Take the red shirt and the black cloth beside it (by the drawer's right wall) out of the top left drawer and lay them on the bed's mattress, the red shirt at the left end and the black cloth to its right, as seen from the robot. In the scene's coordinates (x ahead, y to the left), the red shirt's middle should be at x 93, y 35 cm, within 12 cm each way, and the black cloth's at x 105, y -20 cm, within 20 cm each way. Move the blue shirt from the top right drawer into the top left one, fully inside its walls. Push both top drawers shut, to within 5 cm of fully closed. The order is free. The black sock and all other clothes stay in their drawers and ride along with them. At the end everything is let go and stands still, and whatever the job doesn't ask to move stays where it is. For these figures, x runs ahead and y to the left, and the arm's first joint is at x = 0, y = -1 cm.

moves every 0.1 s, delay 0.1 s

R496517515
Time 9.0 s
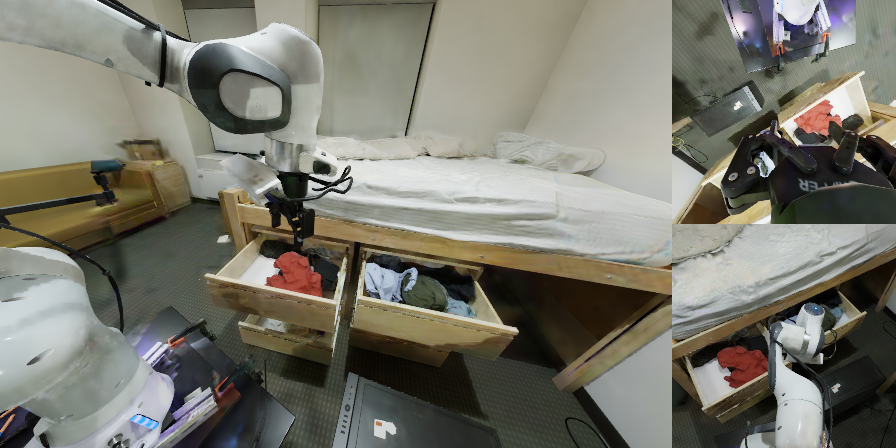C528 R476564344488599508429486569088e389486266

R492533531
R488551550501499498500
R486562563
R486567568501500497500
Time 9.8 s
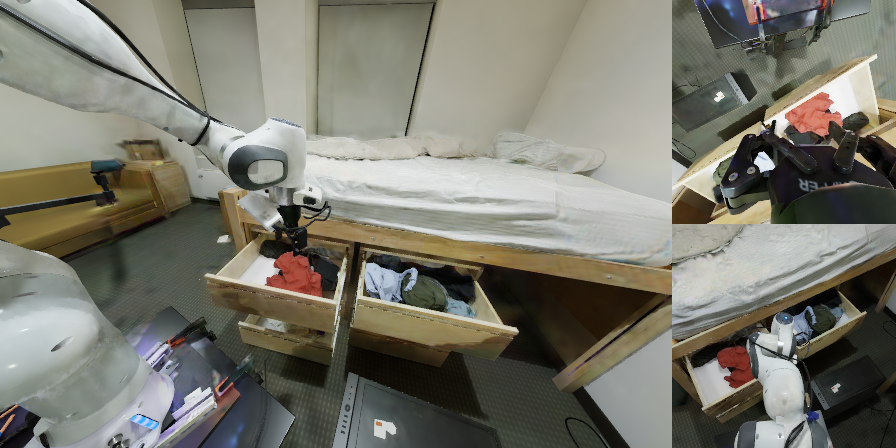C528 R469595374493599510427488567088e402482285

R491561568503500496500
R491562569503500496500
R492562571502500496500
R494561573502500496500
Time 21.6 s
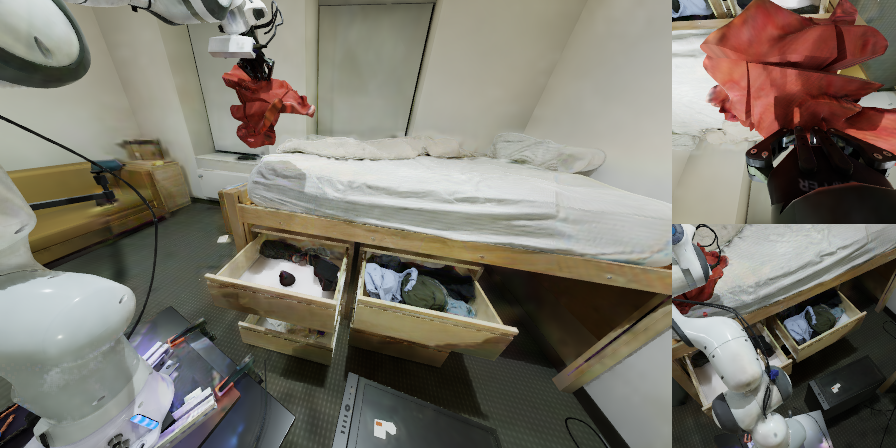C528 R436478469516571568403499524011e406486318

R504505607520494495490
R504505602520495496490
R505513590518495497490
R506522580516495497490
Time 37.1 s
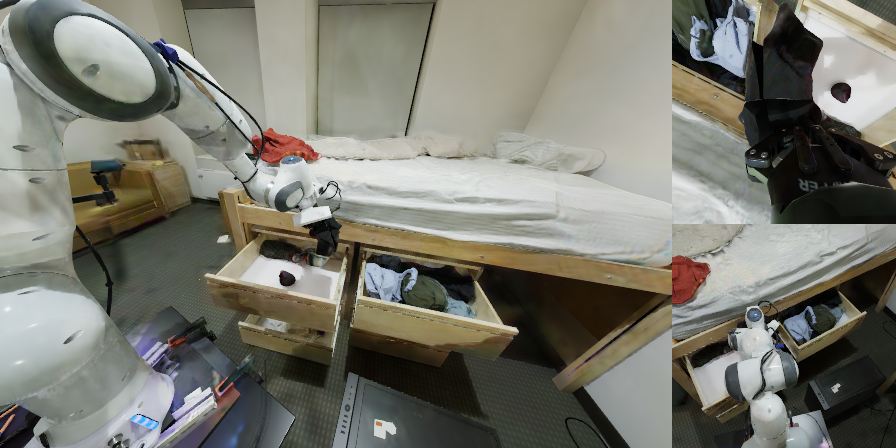C528 R488601431521591535405528484014e420490323

R506407493
R509407498501498496490
R511406502502497495490
R514405505502495493490
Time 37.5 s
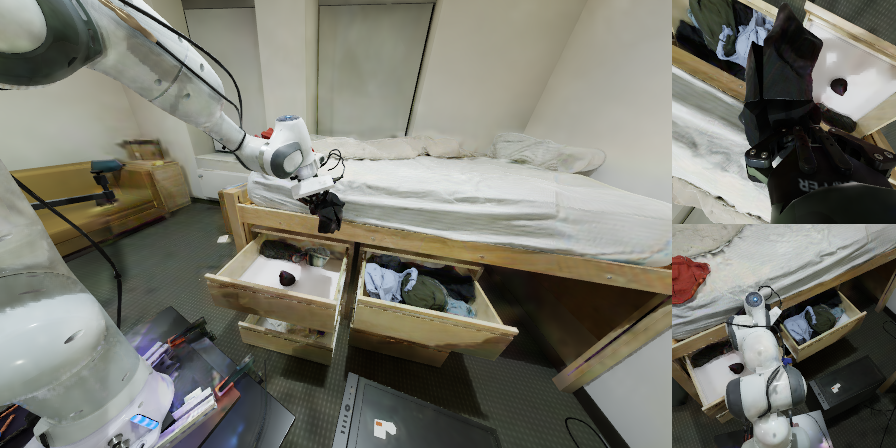C528 R489573429523590537406531484014e413484310

R516406507502493492490
R518406509503491491490
R521406512503491490490
R526408520503490489490
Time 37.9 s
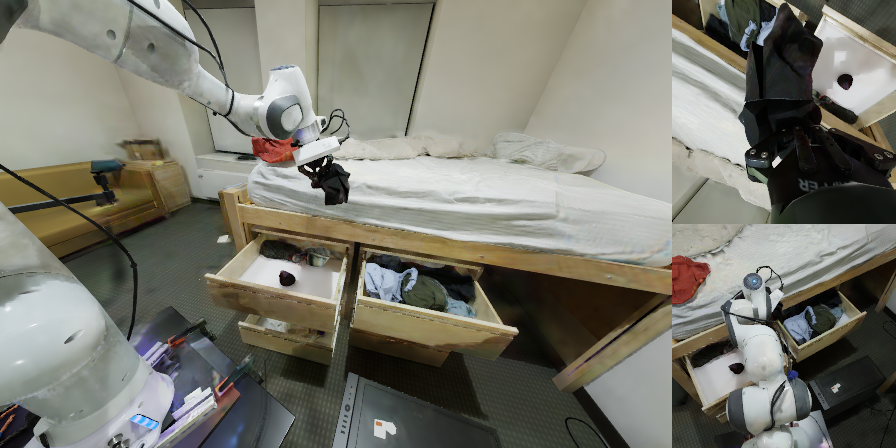C528 R493545429528587541410539479014e410482303

R531410527504490488490
R541420542505490486490
R550430555506491485490
R560452572508492485490
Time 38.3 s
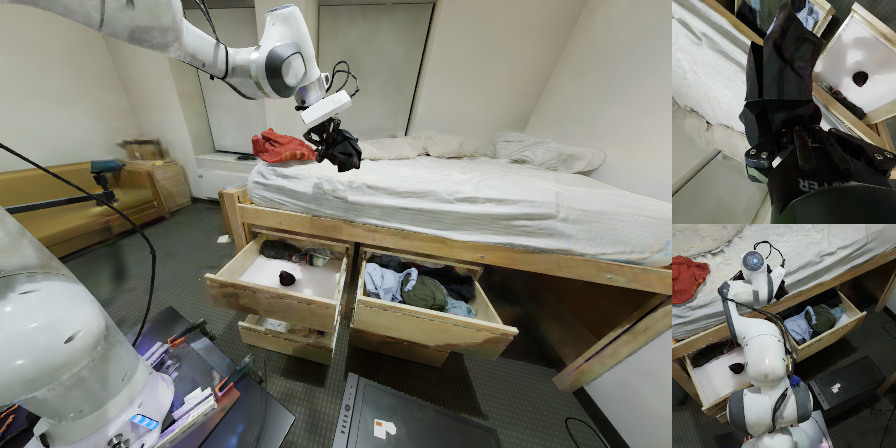C528 R499521433533581548417549475014e411483304

R568470585509492484490
R572489595511493484490
R575500601513494484490
R572506597514495485490
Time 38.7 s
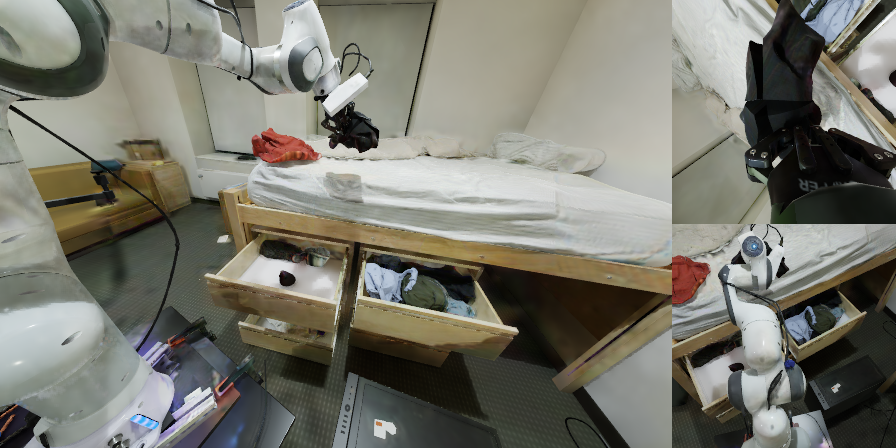C528 R514511450541572556427563473014e419488318

R568507592515496486490
R558513577514496488490
R549518563513497490490
R540527550511497492490
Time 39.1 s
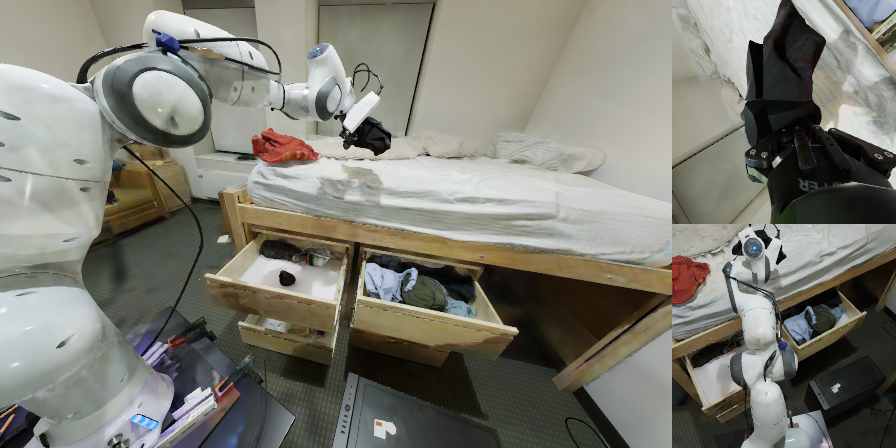C528 R532517473548560564437574478014e432504337

R535533541509498494490
R530538532508498496490
R526540527507498497490
R521529520506499498490
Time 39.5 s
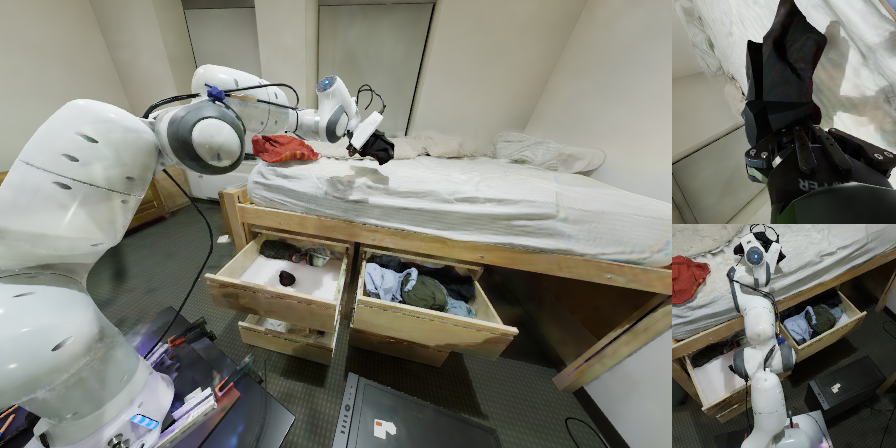C528 R538528480550556566440577480014e437513345

R516518515506499498490
R512506511506499498540
R509499509506499499540
R508497507505499499540
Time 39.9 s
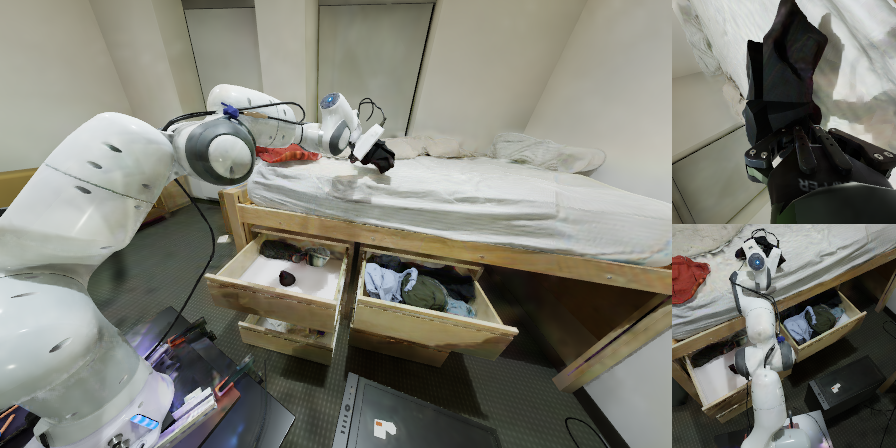C528 R541534483551555566441578481018e440518347

R507502506504499500540
R507510506503499501540
R506514506502499501540
R506515505502499501540
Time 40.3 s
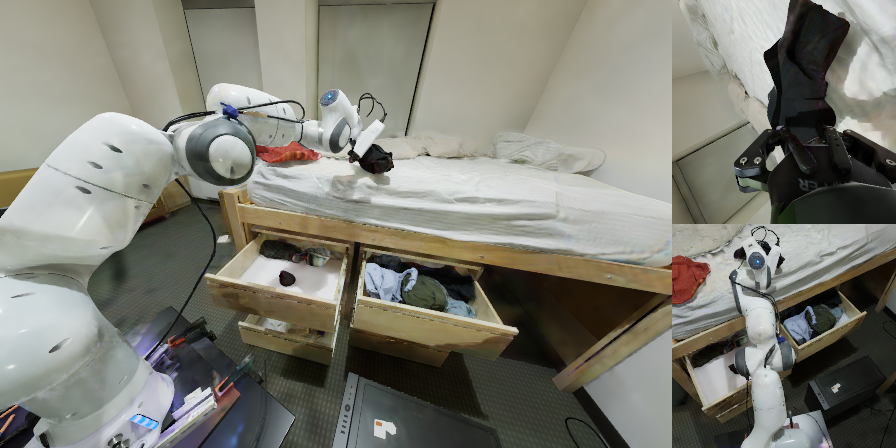C528 R541531483551552568442579483053e440518347

R505512505501499501531
R503508504501499500523
R501502503500500500514
R499498501500500500506
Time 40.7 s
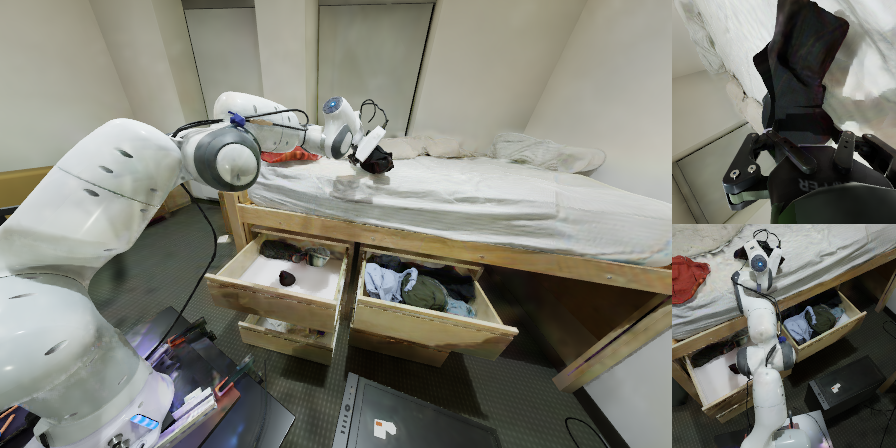C528 R543535484551552569441579483086e442521348

R498497500
R498498499
R498500499
R498502499
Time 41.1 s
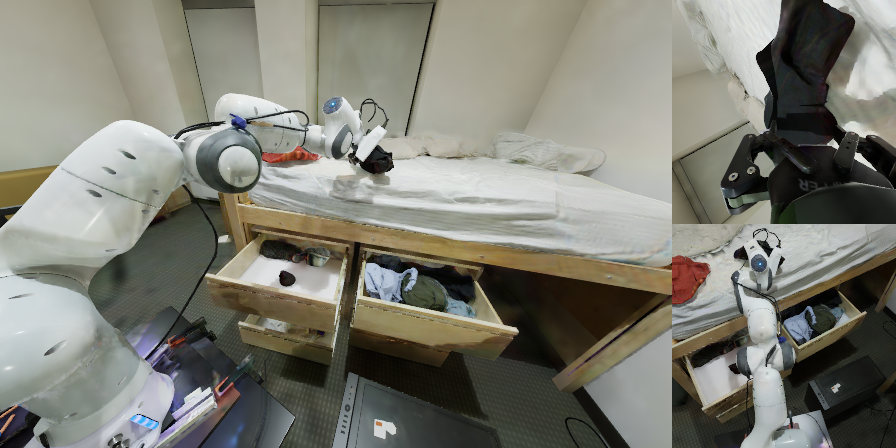C528 R543534485551551569442580484089e442521348

R498502499
R498502499
R498502499
R499501499
R499501498
hold
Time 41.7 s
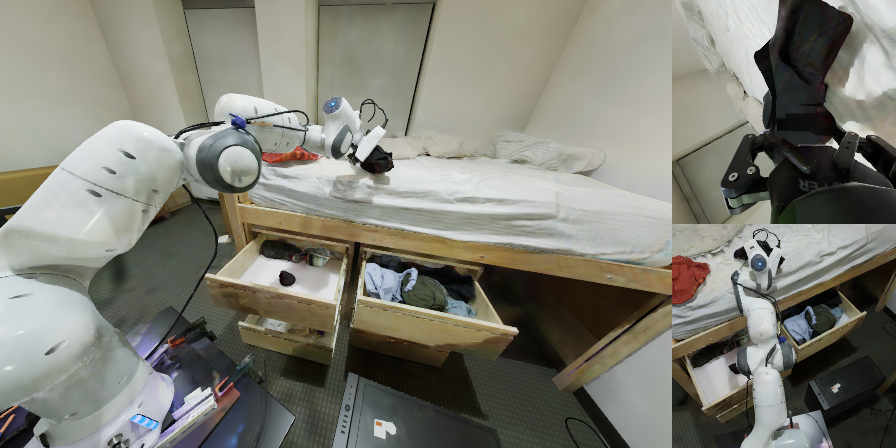C528 R543534485550552569441579483089e442521348

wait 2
R490488482499502503500
R480477467498503506500
R470461446497506512500
R461451428496509517500
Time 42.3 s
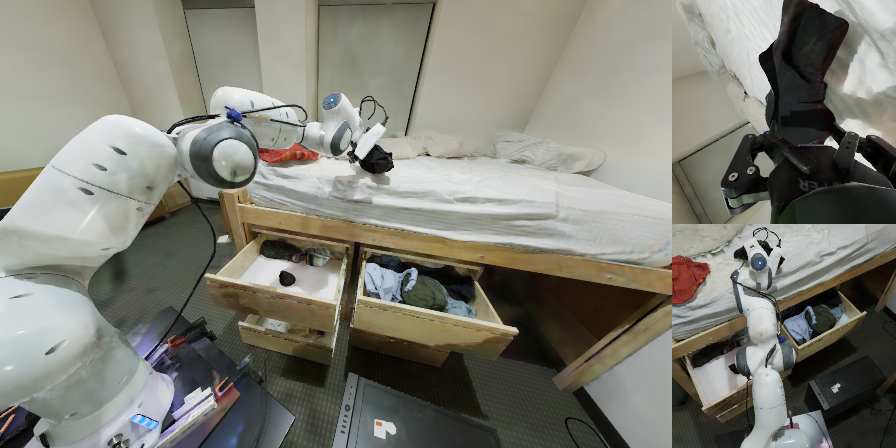C528 R541531482550553569440578484089e440517346

R465456414495515522500
R472467407496519526500
R487490411497524527500
R500508419498526526500
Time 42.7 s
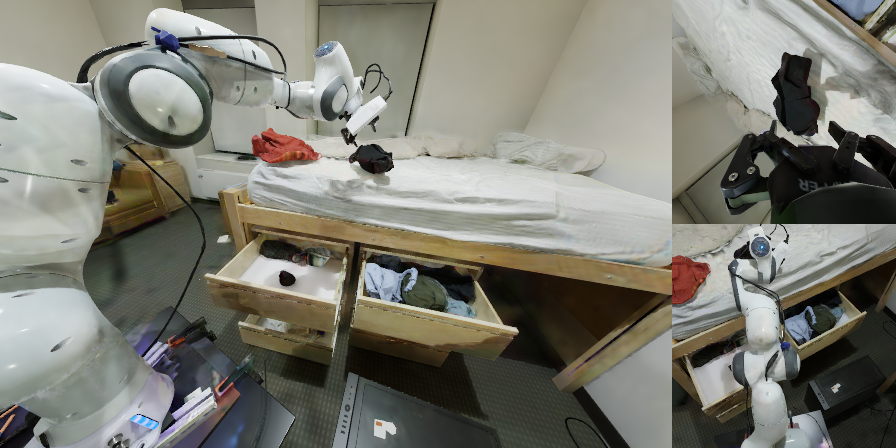C528 R534514461547565560423563492089e431500333

R511523430498528525500
R517530439499530524500
R521537444499530523500
R523540445499531522500
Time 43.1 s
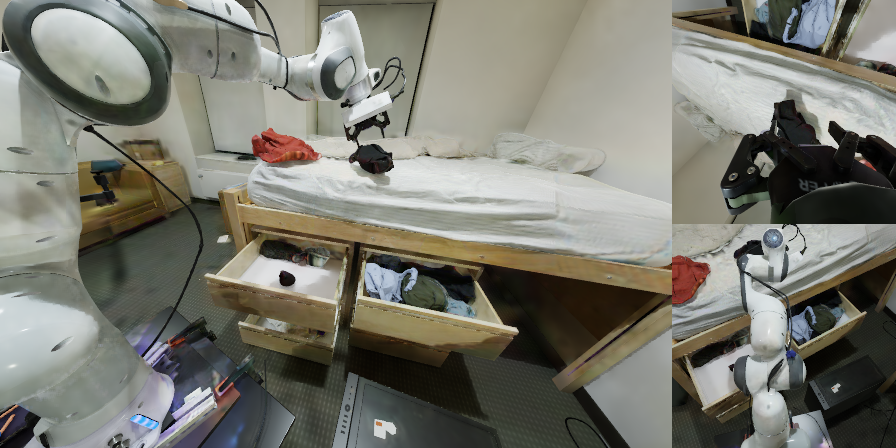C528 R537518438543579545410540516089e428493325

R525555447499531522500
R528567450499531521500
R529583461500527518500
R530594472500523515500
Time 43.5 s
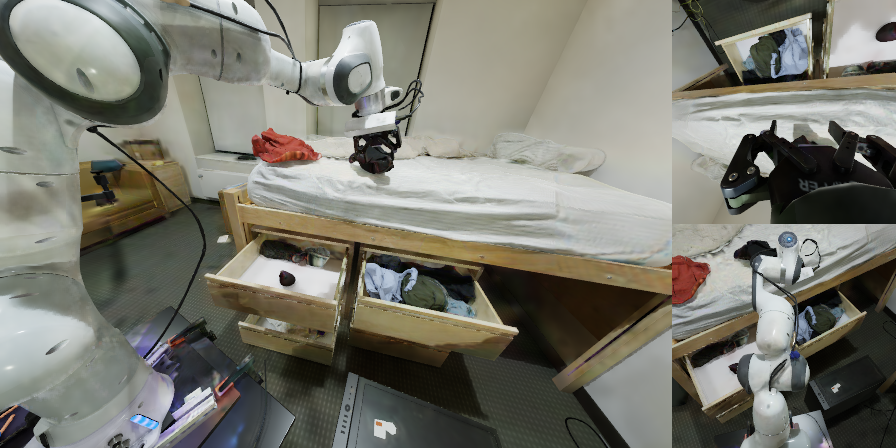C528 R545536419534590529413518546089e431494324

R528599484500518511491
R527598494501514506491
R527595501502510502489
R526593504503507499500
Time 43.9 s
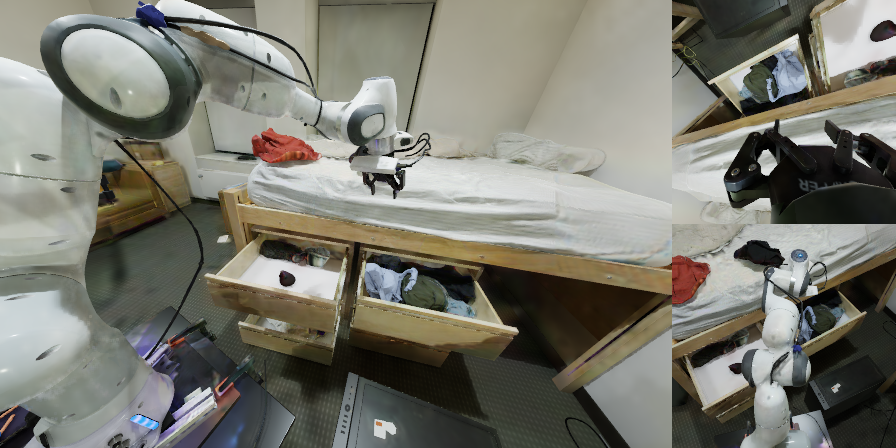C528 R551562413527594523419509558079e436498327

R526591505503504498493
R526590504503503497500
R527590504503502497493
R527590504503501497500
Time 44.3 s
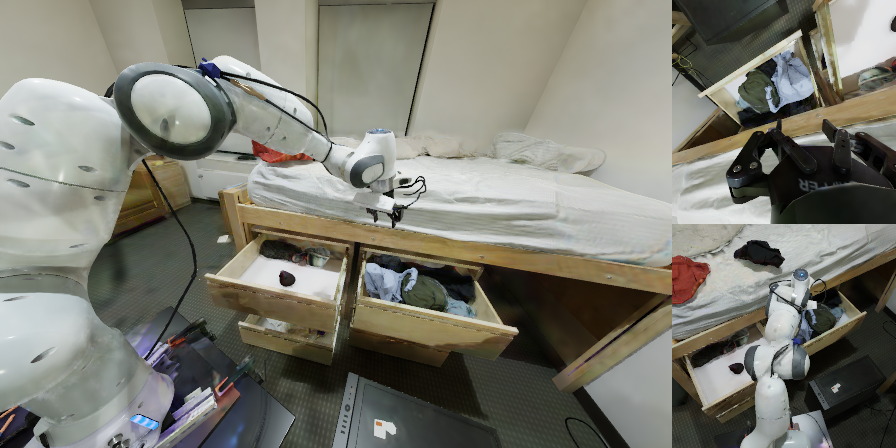C528 R557590413527594522423508563072e442506333

R528589504502501497493
R528588504502501496500
R527577506503501496493
R527568509503500496500
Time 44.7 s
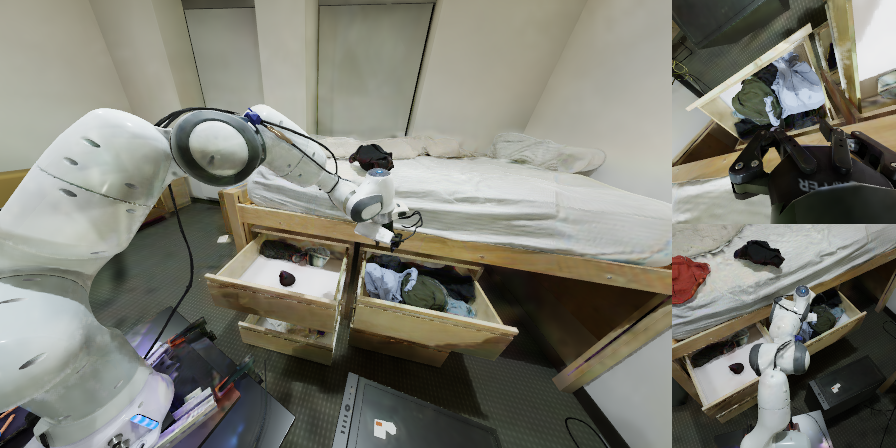C528 R562617412528594521425508565064e449517338

R522544510503500497500
R517523510503499497500
R513507510503499497500
R511499510503499497500
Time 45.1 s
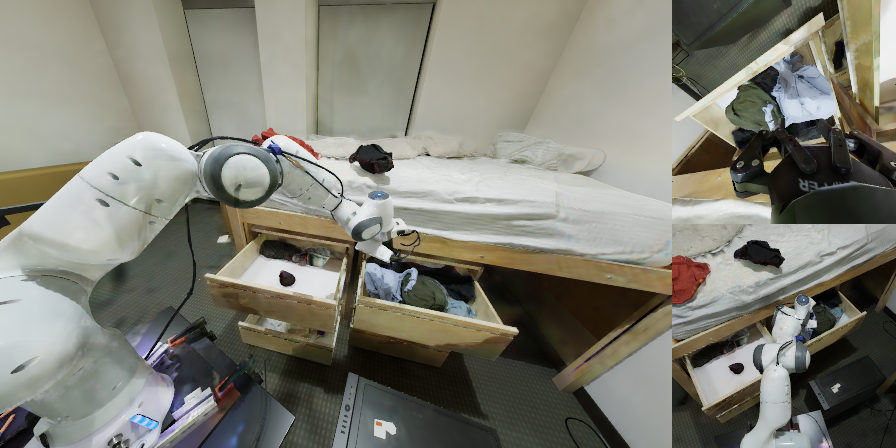C528 R565632412529593520426509566061e454526341

R509498508503499497500
R508500507503499498500
R507502506503499498500
R507502505502499498500
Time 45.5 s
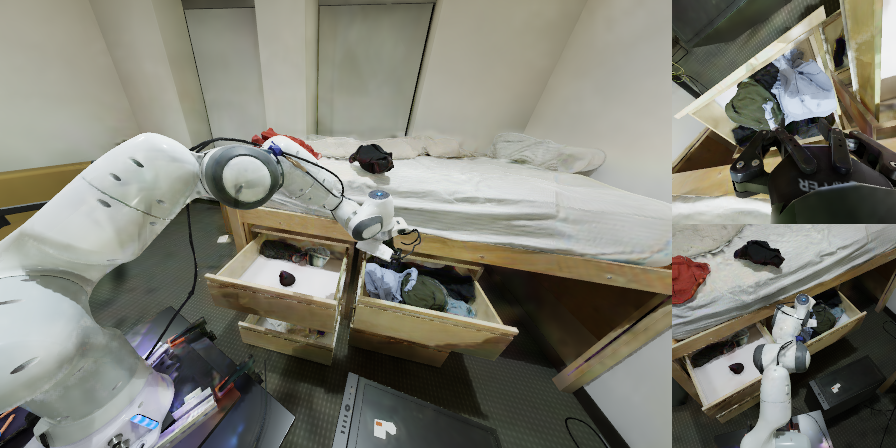C528 R566631413530593522426508566061e455527341

R506503503
R504503502
R501502502
hold
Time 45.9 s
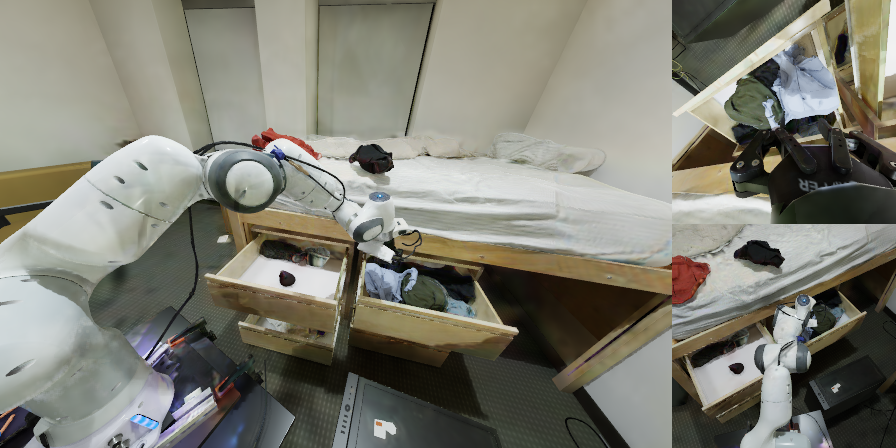C528 R568632413531592523425509566061e456528341

hold
R499498500
R499498499
hold
R499499498
R499499498
R499499498
R499499498
R508519502500500499500
R517540505501501498500
